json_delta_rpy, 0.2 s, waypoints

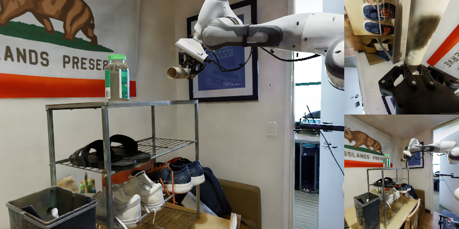R 697 -180 747, 63 -34 -69, 77 26 58, 34. Camera 130 694 621, 60 -80 -6, -80 -60 -2

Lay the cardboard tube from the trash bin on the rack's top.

{"arm": {"position": {"x": 44.5, "y": -11.0, "z": -55.4}, "rotation": {"roll": 3.9, "pitch": 3.7, "yaw": -0.4}, "grip": 0.00}}
